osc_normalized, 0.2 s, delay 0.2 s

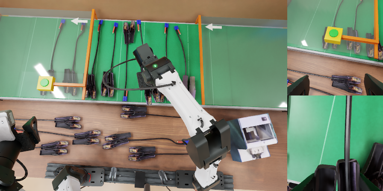R 394 -27 120, 20 5 -98, 23 -97 -1, 46. L 194 365 283, 75 16 -64, 19 -98 -1, 64. Camera 145 3 858, 25 -1 -97, 3 -100 2

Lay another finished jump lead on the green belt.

[0.014, 0.017, -0.103, -0.005, 0.012, -0.034, 0.37, 0.000, 0.000, 0.000, 0.000, 0.000, 0.000, -0.37]
